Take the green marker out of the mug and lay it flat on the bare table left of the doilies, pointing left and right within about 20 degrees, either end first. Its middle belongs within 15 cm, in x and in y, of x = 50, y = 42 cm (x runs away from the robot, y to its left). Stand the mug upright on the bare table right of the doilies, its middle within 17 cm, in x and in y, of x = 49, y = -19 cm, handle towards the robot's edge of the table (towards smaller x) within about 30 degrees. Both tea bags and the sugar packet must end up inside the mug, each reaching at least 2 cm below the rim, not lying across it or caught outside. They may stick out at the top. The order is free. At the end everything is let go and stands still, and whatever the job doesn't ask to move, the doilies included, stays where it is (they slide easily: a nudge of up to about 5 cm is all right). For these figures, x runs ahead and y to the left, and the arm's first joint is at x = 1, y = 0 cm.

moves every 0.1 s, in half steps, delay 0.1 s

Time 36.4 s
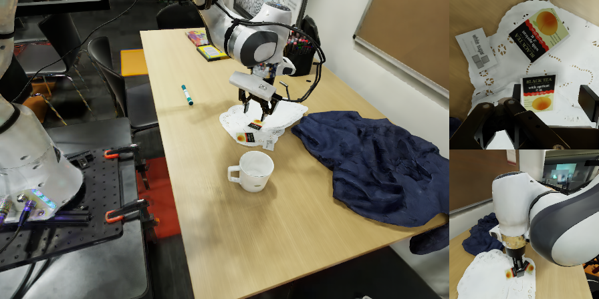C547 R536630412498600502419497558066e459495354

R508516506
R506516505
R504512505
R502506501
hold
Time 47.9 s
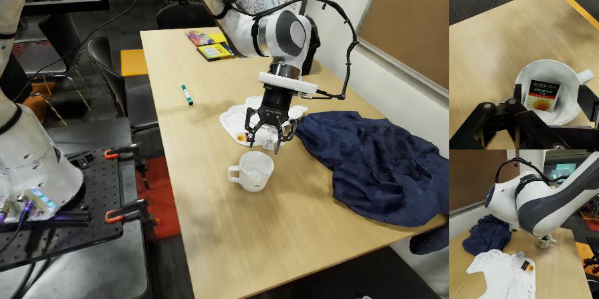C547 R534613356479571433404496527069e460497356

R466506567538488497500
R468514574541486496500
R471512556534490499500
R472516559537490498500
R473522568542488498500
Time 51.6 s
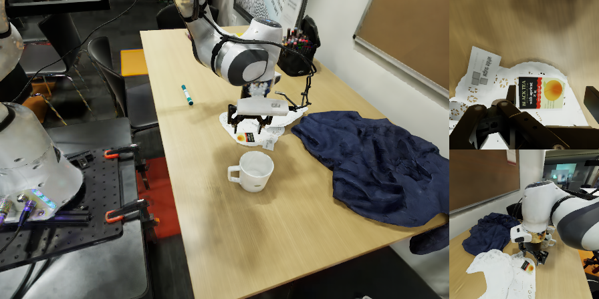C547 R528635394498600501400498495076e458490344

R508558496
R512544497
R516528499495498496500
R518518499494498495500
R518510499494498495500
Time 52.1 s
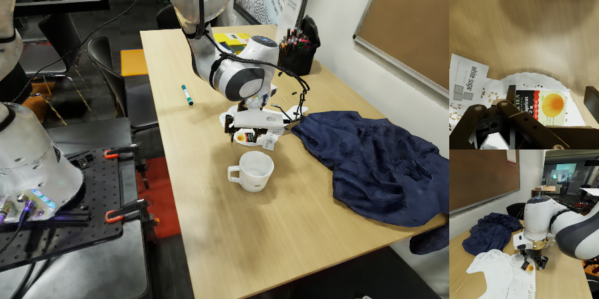C547 R527644394497600502400497496076e462495344

R518506499494500495500
R517506498494500495500
R517506498494500495500
R515506497492500497500
R513504500494500498500
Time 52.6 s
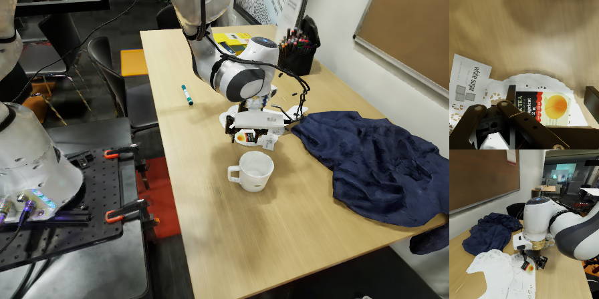C547 R528644394498600502400498495076e463496345

R507504501
hold
R500500497497500500460
R498498496499500502460
R496498495499500502460
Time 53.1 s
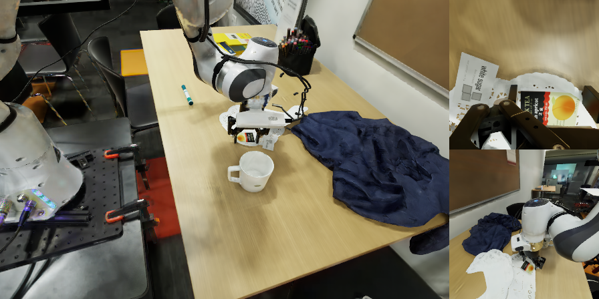C547 R530645394499600500400499495068e463497346

R494504495499500502460
R492502497499500502460
R492502497499500502460
R492502497
R492502497
R492502497
R492502497
R494496495
R495490494
R495460484494500501490
R495430474490500500490
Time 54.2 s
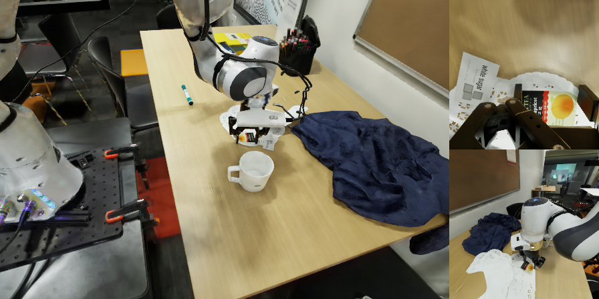C547 R530644394499600499400499495063e462496346

R498400453478500498490
R505376438465500496490
R504364427457500494490
R504362427453500492490
R507366429453500492490
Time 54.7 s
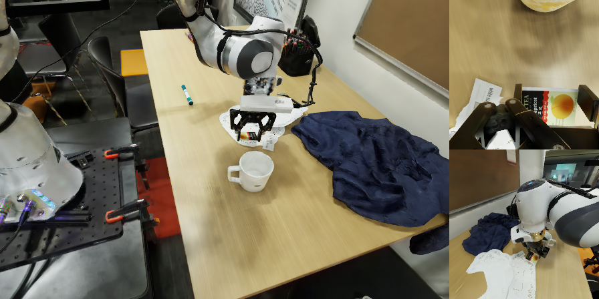C547 R529630383497598479400496495063e455489347

R507370429455500493490
R508406453469500494490
R509442479485500496490
R508472496
R508486503
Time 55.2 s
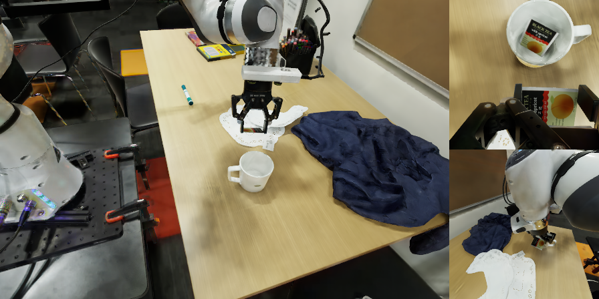C547 R529613372499590457400497496063e447482349

R508490506
R508490509
R507490508
R505492506
R502494504
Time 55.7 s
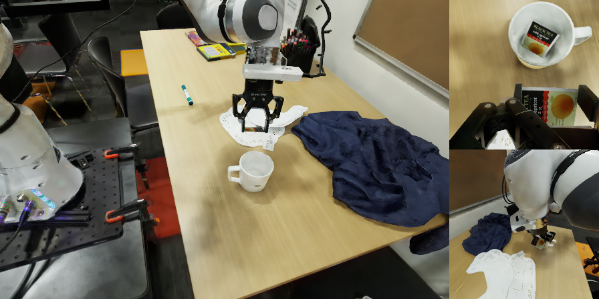C547 R530612372500590456400498496063e447482350

R500496503
hold
hold
hold
R498494476486500499490
R498486453470500499490
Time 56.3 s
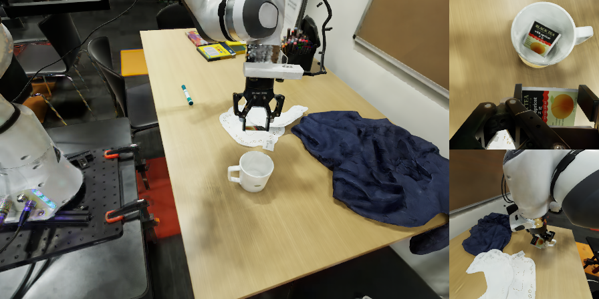C547 R530611372500590456400499496063e446482350

R500480434457500497490
R506478431451502495490
R508482431448502495490
R511486430448502495490
R516492431447502497490
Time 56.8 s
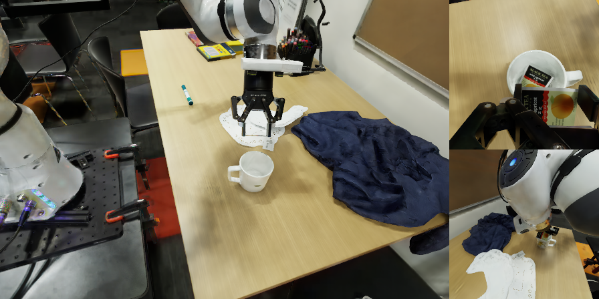C547 R529606359501575434400498496063e446483353

R516496434447502497490
R516520444455502496490
R516542454462502496490
R515558471477502497490
R515562484486502499490
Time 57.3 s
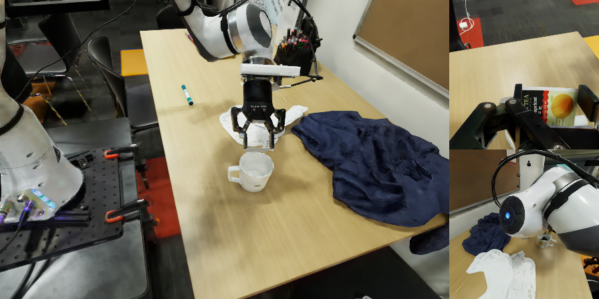C547 R530606347502554416400499497063e451488358

R514556495491500498490
R513544500494500498490
R512538501
R510534503
R512532501
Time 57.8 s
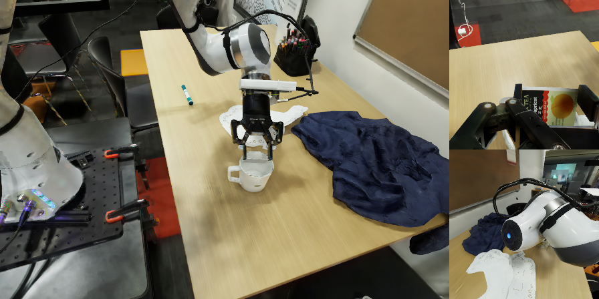C547 R530614346501550414400498497063e456494361

R512534501
R512532501
R510532503
R510532503
R512530504
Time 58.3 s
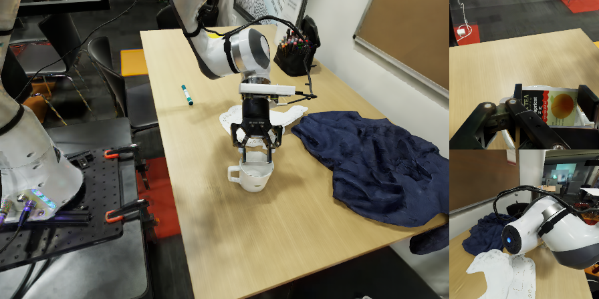C547 R530616346501550413400498498063e457496361

R512526504
R512522504
R510520503
R510520503
R509518502
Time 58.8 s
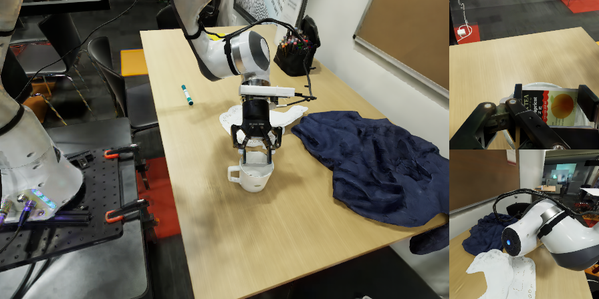C547 R530618346501549413400498498063e458497362

R506514502
R504508501
hold
hold
hold
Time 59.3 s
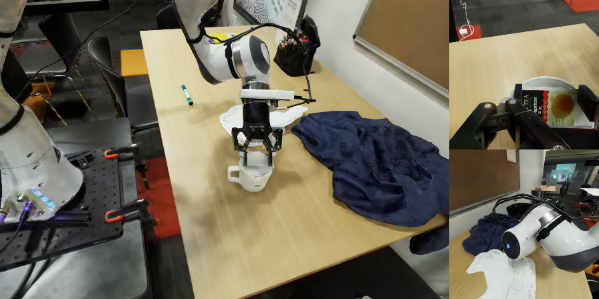C547 R531620346502549413400499497063e459499362

hold
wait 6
R498498499500500500514
R498498499500500500508
R497498500500500500508
hold
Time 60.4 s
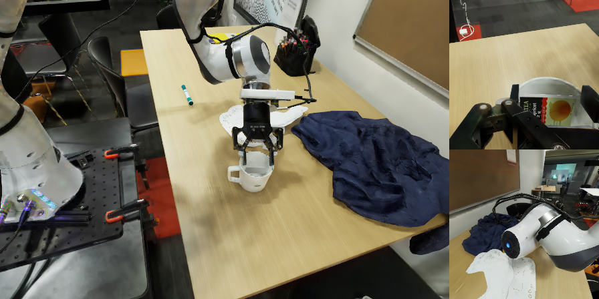C547 R532620346502549413400499497070e459499362

hold
hold
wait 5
R497476508517504498500
R498452516532508497500
R505450536546512496500
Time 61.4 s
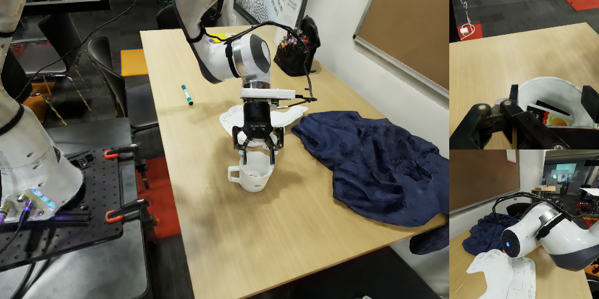C547 R532619347502552414400500497071e458497361

R509452550552514498500
R516472568555514497494
R520494582554514499494
R522512588556512500495
R527522592556512500500
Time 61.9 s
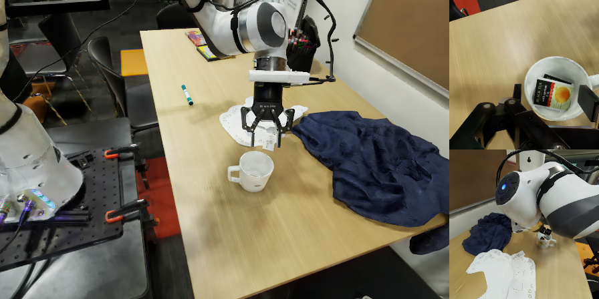C547 R536612358500576435400505507065e453488353

R534532590556512500500
R538536588554514499500
R539546581553514501500
R537556577551512499500
R530550556537508501500
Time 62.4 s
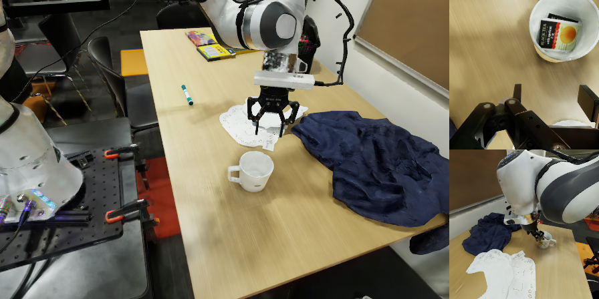C547 R541616373499593464401505516065e454488349

R526556548533506503500
R523556546532506502500
R520550543529506502500
R517546536526504502500
R515542532523504503500
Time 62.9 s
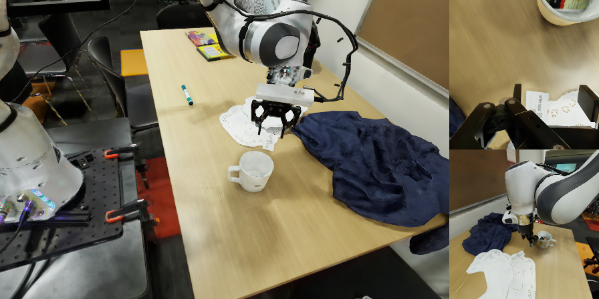C547 R545623380500598482403503522065e458490346

R514538531522502504500
R512534527518502504500
R512530524516502502500
R512530524516502502500
R512530524516502502500
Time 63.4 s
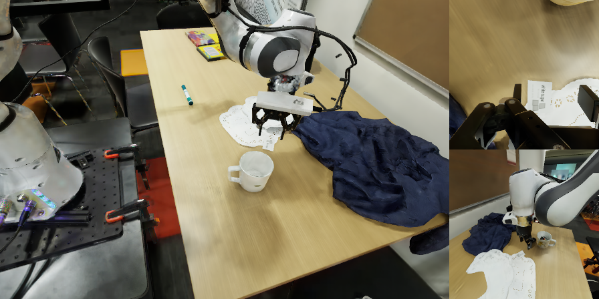C547 R546627384500600492403502525065e460493344

R508526519513500503500
R508526516512500504500
R508524516512500504500
R507522513510500503500
R506518512508500503500
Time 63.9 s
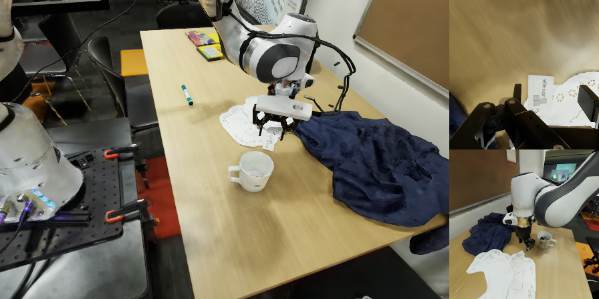C547 R547629385500600497403501526065e461494343

R506518512508498503500
R504516511505498504500
R504516511505498504500
R507514508
R508510506
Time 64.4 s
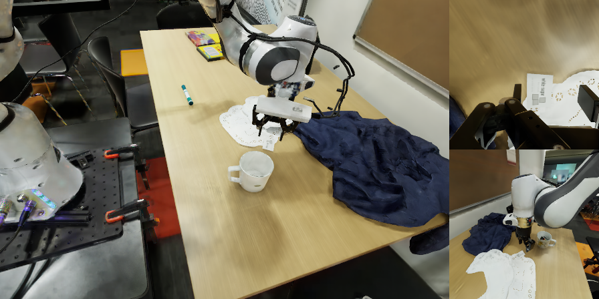C547 R547630386499600498403500525065e462495343

R509506505
R506502502
hold
hold
hold
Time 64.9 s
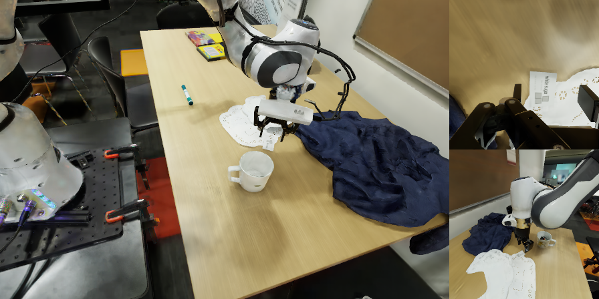C547 R548631387499600500403499525065e463496343

hold
R496498499
R497498498
R497498498
R497498498
R497498498
R497498498
R498520496500500500484
R498542493500500500484
R498560493500500500488
R501570493
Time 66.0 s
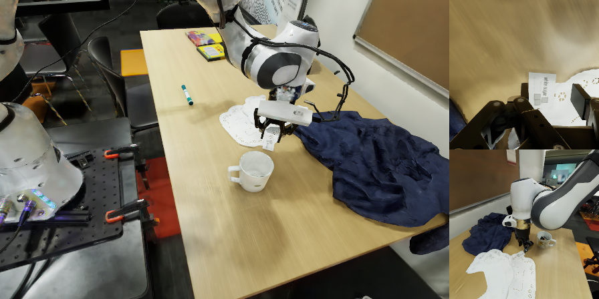C547 R547633387498600500403498525049e464497343

R506562495
R511548499
R516532499499498494500
R517520501498498493500
R518514499498498493500
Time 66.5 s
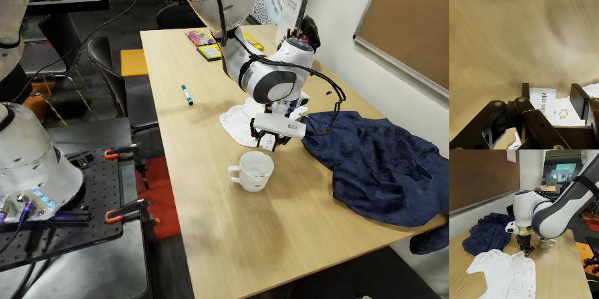C547 R546642386496600501404496526049e467501343

R518510499496496495500
R517510498496496495500
R517510498496496495500
R514510498496498495500
R511508499496498495500
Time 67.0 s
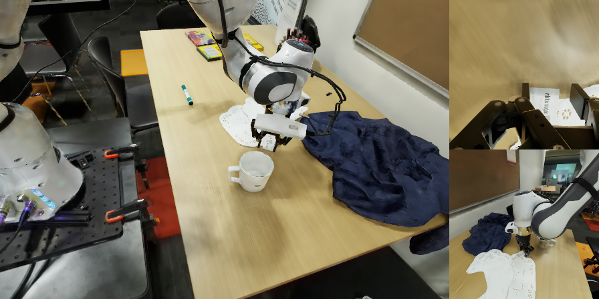C547 R547642386497600501403496525049e467502343

R507506501
R504502501
R503500500500502497460
R501498498500504500460
R498498499500502500460
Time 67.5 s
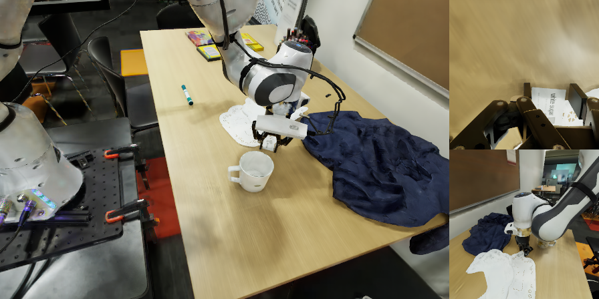C547 R548643386499600500403499524042e468503344

R497500498500502500463
R497500498500500500463
R496500499500500500463
R496500499
R496500499
R496500499
R496500499
R495494496
R495488496
R490458487496500502490
R486430479490500503490
R476404459477500507490
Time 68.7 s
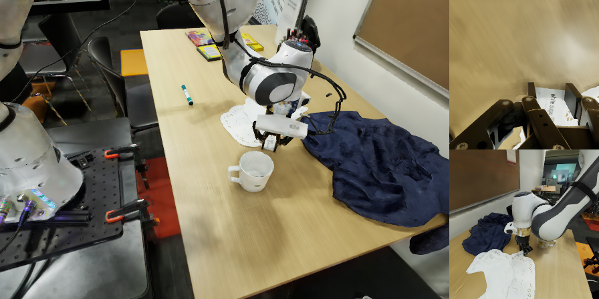C547 R548642386499600499403499525037e467502344

R466388443463500512490
R459384435455500513490
R459384435449500513490
R462388435449502513490
R465390435449502513490
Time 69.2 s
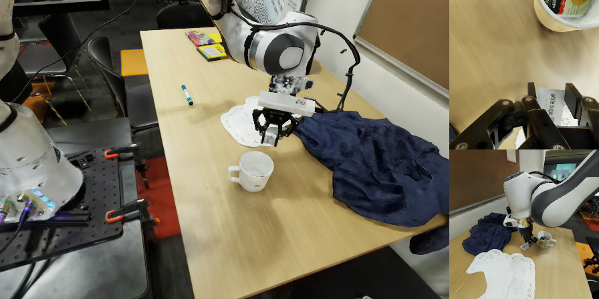C547 R543626376493597476403499525037e460494347

R477420454464502510490
R487450475479502507490
R494474488490502503490
R496484492495500504490
R496486495
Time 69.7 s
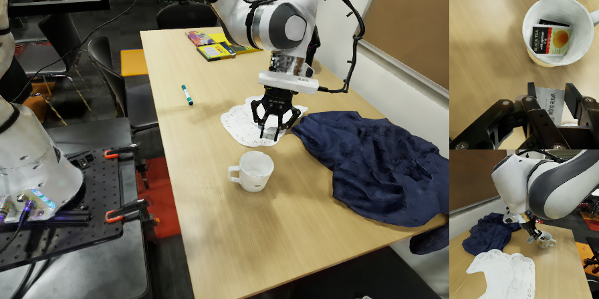C547 R540616370490591460403500525037e456490350

R495486496
R497488500
R499490502
R500492500
R500496500
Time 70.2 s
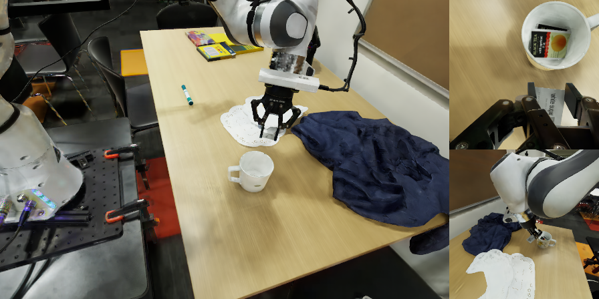C547 R540614369488590458403499526037e456490350

hold
hold
hold
R489494481486500505490
R480486464471500508490
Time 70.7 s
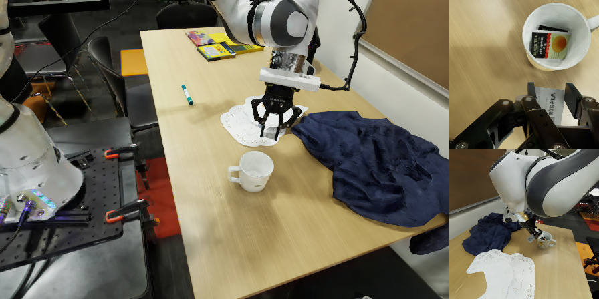C547 R540614368488590458403499525037e456490351

R477480452460500509490
R479482448453500509490
R482486448451502508490
R485492448448502508490
R487498449448502508490
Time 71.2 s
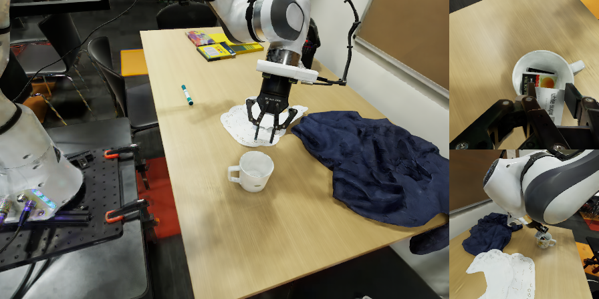C547 R534608358482575436403497524037e456492355

R490504451448502508490
R493524457458502505490
R497544462465502503490
R501560476477502500490
R507564488486502499490
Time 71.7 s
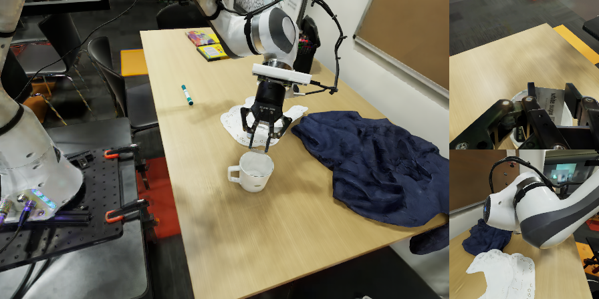C547 R529608349478553418403497525037e459498361

R511560496492502497490
R512548501495502496490
R512542501
R512538504
R510536503
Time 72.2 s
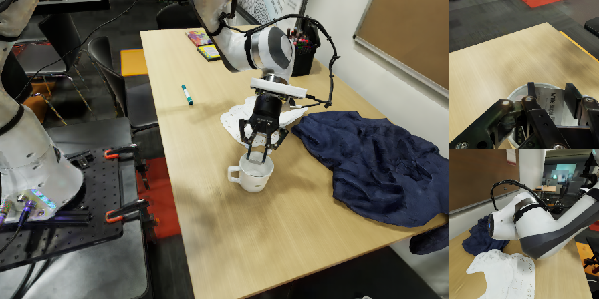C547 R529615348476550416403497525037e463504363

R510538503
R510536503
R510536503
R513536503499500494490
R513532503499500494490
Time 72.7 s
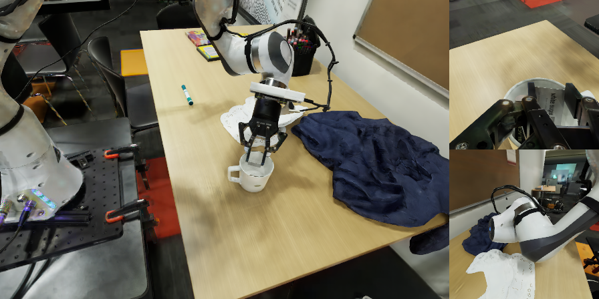C547 R529618348476549416403497526037e464506364

R513530503501500493490
R512526504501500493490
R510524503501500493490
R510524503
R510524503
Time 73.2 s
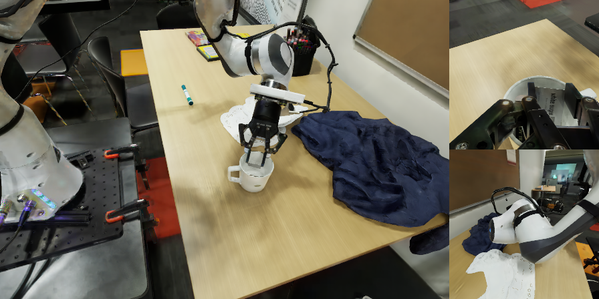C547 R529619348476549416404498526037e464507364

R509522502
R507516501
R504508501
R503502500
hold
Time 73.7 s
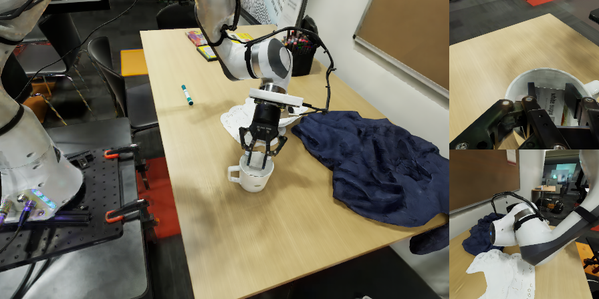C547 R530622348477549416403500526037e465509364

hold
hold
hold
R498498499502500501514
R498500499502500501507
